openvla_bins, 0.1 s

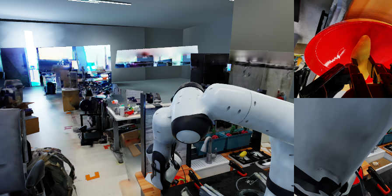R 150 513 1074, 37 77 52, -70 -14 70, 22. Camera 763, 0 -98 -22

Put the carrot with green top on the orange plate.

128 128 128 128 128 128 0
